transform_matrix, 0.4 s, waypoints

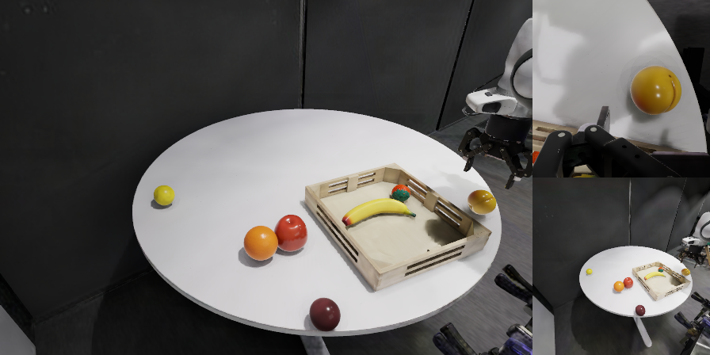R 423 -223 95, -2 0 -100, -100 1 2, 88. Camera 199 536 531, 69 -45 -56, -56 -82 -3
matrix: -0.007 -1.000 -0.016 0.423 -1.000 0.007 0.004 -0.223 -0.004 0.016 -1.000 0.095; gripper: 0.088

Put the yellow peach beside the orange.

matrix: 0.008 -1.000 -0.008 0.413 -1.000 -0.008 0.004 -0.229 -0.004 0.008 -1.000 0.088
